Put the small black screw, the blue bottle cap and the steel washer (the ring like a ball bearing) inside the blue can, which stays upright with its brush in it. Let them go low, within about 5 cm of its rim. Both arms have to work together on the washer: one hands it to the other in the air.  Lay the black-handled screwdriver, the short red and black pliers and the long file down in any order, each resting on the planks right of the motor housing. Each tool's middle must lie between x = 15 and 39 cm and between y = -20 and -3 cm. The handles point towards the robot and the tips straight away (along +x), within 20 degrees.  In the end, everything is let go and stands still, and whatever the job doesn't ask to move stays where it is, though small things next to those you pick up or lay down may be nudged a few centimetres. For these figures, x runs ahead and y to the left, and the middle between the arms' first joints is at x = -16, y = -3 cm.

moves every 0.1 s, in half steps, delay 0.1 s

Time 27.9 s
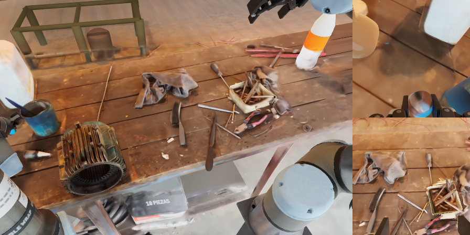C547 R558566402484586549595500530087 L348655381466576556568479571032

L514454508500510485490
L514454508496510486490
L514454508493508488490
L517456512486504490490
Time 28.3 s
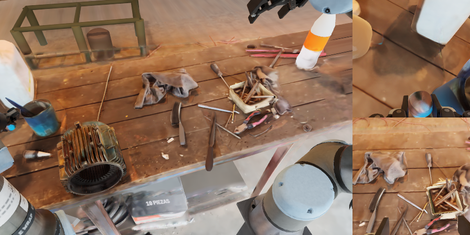C547 R558566402484586549595500530087 L350650381472578556569476568032

L519458512481502492490
L524460516480500496490
L528464519479498500490
L529468521480498502490
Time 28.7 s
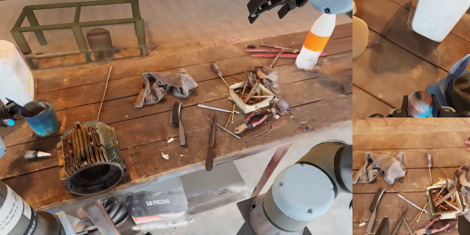C547 R558566402484586549595500530087 L352646383475583550569479569032

L530470524480496502490
L531474528482498503490
L533476529484498504490
L532478531486500504490
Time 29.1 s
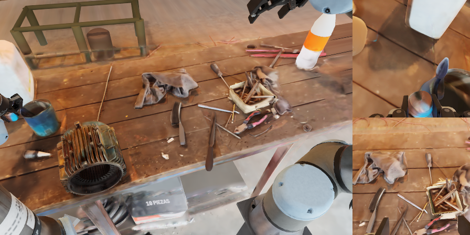C547 R558566402484586549595500530087 L357643386473586542568486572032

L532480533486502504490
L531484535486504504490
L531488535486506504490
L525490528491506503490
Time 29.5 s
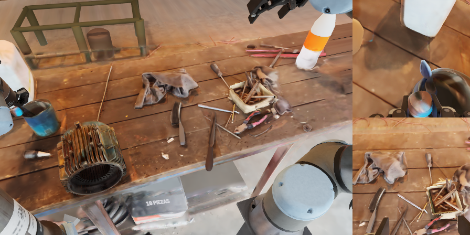C547 R558566402484586549595500530087 L360641389472588538569491572032

L523492528491506503490
L521494527493508504490
L519496527493508502490
L519498527493508502490
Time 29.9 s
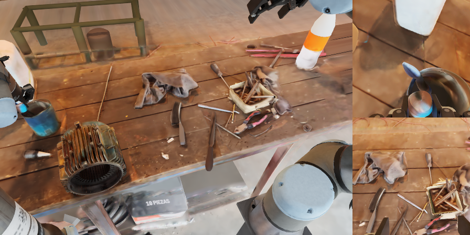C547 R558566402484586549595500530087 L363640392472589536571494570032

L518498524493508502490
L516498524493508502490
L515498521493508502490
L513500521496508501490
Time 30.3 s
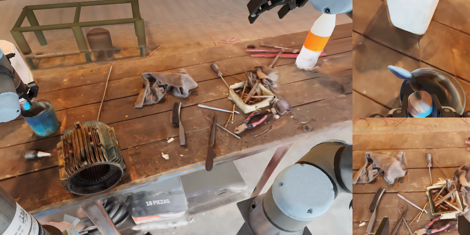C547 R558566402484586549595500530087 L365639395473590534573496568032

L513500521496506501490
L511500518496506501490
L509500517496506501490
L510500516498506501490
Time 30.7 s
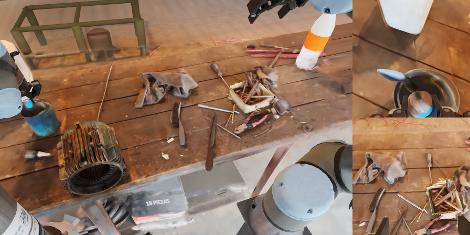C547 R558566402484586549595500530087 L366639396474591533575498566032

L508500515498506501490
L507502512
L507502512
L505502512498504499490
